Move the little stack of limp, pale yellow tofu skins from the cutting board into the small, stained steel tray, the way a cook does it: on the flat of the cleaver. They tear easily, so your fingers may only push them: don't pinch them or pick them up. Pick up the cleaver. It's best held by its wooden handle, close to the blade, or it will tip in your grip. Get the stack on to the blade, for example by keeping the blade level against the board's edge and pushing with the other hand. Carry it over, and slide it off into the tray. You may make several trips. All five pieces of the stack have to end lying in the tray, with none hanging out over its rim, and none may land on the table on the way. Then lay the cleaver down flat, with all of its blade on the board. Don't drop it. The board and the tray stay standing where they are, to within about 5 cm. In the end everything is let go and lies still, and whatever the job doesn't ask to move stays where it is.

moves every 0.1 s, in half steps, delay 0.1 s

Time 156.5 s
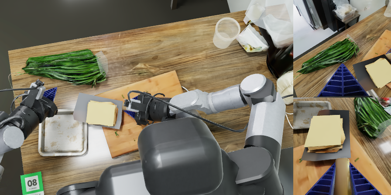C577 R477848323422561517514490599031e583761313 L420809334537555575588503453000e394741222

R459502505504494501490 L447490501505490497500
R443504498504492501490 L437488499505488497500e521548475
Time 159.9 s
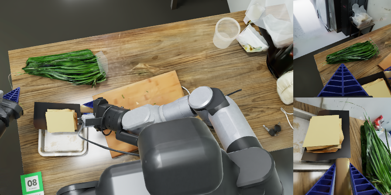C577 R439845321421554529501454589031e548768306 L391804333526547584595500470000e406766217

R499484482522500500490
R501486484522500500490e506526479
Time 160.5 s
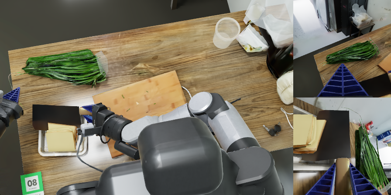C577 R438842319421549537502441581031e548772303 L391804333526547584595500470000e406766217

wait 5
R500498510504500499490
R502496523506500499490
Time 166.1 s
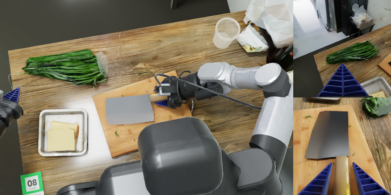C577 R509849333427568492486496599051e594745317 L391804333526547584595500470000e406766217

R536418502500500500508e553436489
R532414502500498502505
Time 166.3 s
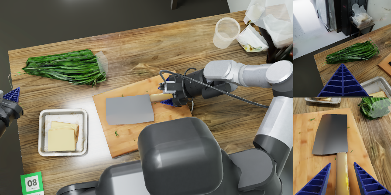C577 R513842334428569493487497599056e599738317 L391804333526547584595500470000e406766217

R516448499
R503486496
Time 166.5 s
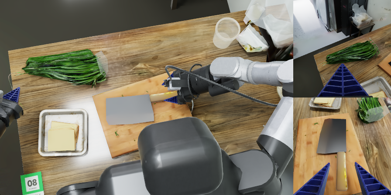C577 R516834335427568492486496599059e603733316 L391804333526547584595500470000e406766217

R501500494
R501500496
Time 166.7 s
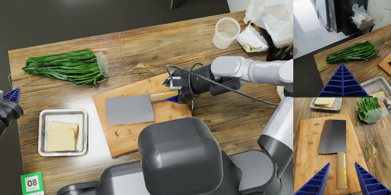C577 R516833334427568492486496599059e603732316 L391804333526547584595500470000e406766217

R501500496
hold
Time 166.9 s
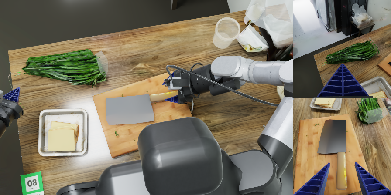C577 R516833334427568492486496599059e603732316 L391804333526547584595500470000e406766217

hold
hold
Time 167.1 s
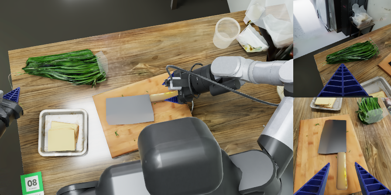C577 R516833334427568492486496599059e603732316 L391804333526547584595500470000e406766217

hold
hold
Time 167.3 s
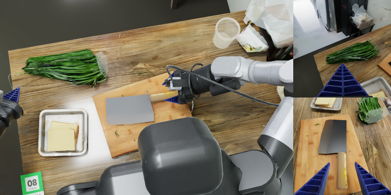C577 R516833334427568492486497599059e603732316 L391804333526547584595500470000e406766217

hold
hold
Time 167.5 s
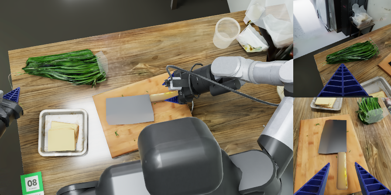C577 R516833334427568492486497599059e603732316 L391804333526547584595500470000e406766217

hold
hold
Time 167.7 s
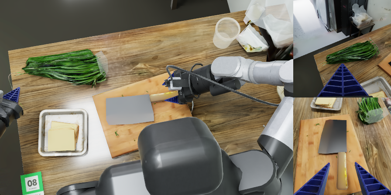C577 R516833334427568492486497599059e603732316 L391804333526547584595500470000e406766217

hold
hold
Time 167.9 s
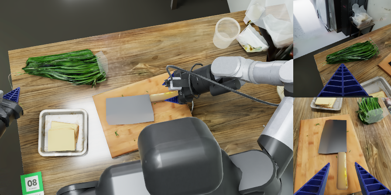C577 R516833334427568492486497599059e603732316 L391804333526547584595500470000e406766217

done
